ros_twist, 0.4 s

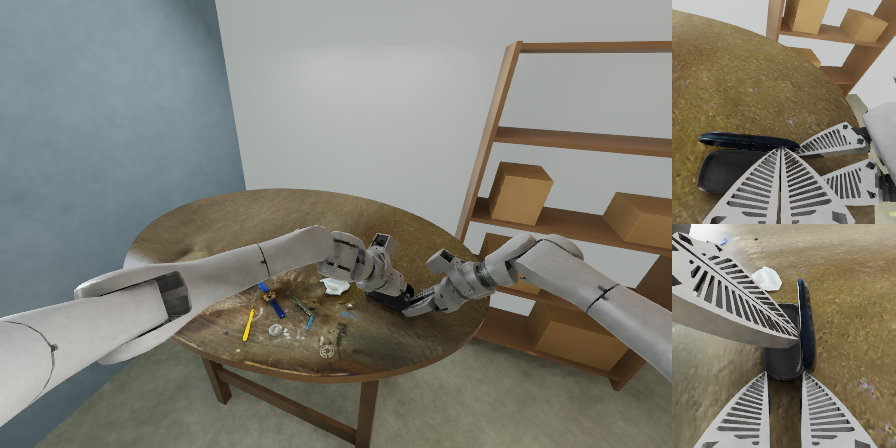R 447 -194 18, 35 49 -80, 81 -58 0, 41. L 471 -164 68, 49 -53 -69, -57 -79 21, 0. Base. Camera -109 25 609, 87 0 -50, 1 -100 1

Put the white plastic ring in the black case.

right_twist: {linear: {x: 0.000, y: 0.000, z: 0.000}, angular: {x: 0.00, y: 0.00, z: 0.00}}
right_gripper: {position: 0.035}
left_twist: {linear: {x: -0.055, y: 0.036, z: 0.003}, angular: {x: 0.00, y: -0.02, z: -0.01}}
left_gripper: {position: 0.013}
cmd_vel: {linear: {x: 0.001, y: 0.000}, angular: {z: 0.000}}
